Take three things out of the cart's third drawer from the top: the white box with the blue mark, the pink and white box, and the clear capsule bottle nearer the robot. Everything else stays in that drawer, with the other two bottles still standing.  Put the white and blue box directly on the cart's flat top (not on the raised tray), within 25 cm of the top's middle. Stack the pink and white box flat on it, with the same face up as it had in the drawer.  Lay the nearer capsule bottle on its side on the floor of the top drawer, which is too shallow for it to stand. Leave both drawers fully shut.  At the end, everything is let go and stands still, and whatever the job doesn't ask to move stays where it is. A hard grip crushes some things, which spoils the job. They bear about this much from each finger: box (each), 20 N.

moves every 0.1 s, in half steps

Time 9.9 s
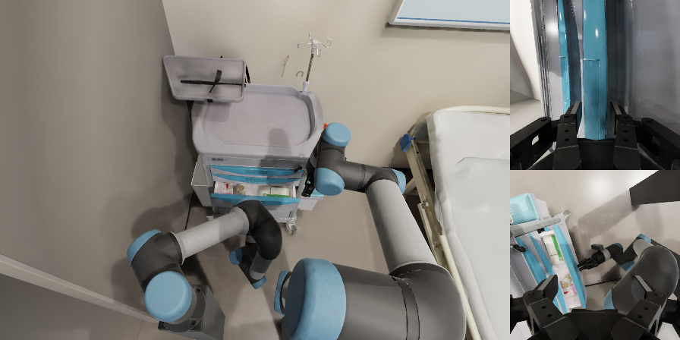C555 R554708379490599505467501405085 L509826420504443582502582557034

R486520512501518504500 L501498463
R486520512501520504500 L501498463
R486520512499518502500 L503498463
R486520512499520502500 L503498463
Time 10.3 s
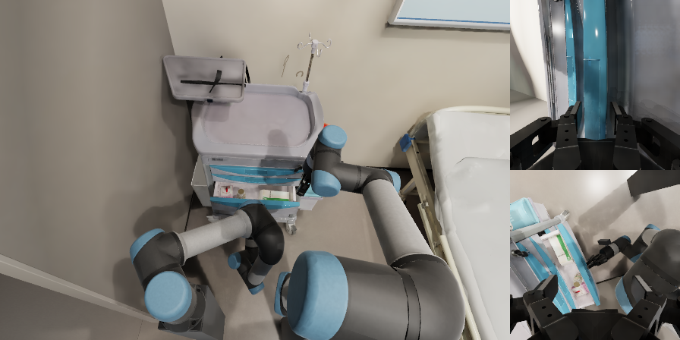C555 R552712381489599506456501410085 L509826414504443582502582557034

R486520512499518502500 L501498463
R485520514501520503500 L501498463
R485520514499518502500 L501498463
R486520512499518502500 L501498463
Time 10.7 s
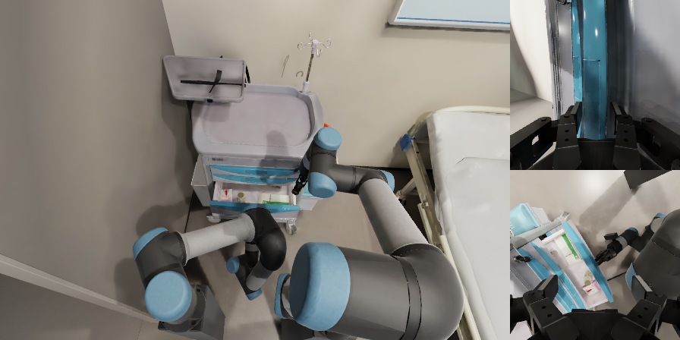C555 R550715383489599508447501415085 L509826409504443582502582557034

R486518510499518502500 L501498463
R486518512499518502500 L501498463
R486520512499518502500 L501498463
R486520512499518502500 L501498463
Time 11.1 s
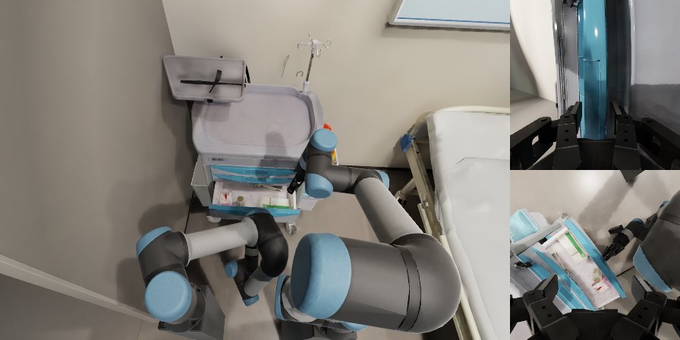C555 R548718386489599509437500423085 L509826403504443582502582557034

R485520514501518503500 L501498463
R487520515501518503500 L501498463
R488520513499518502500 L501498463
R486520510499518502500 L501498463
